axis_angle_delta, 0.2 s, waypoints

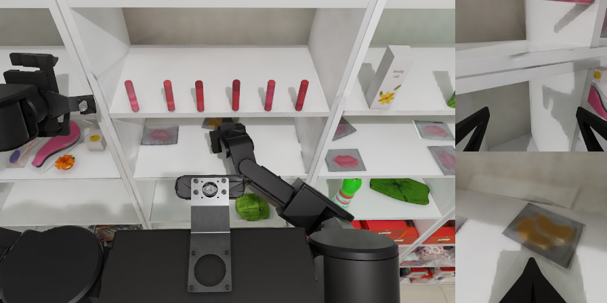R 517 -15 27, 82 26 -51, 28 -96 -3, 0. L 338 294 338, 93 -3 -36, -36 3 -93, 99. Camera -144 -15 715, 65 -2 -76, -2 -100 1

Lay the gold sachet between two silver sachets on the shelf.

right position: 5.5 0.7 0.2; rotation: -0.67 0.57 0.48 2.5
left gripper: 9.9
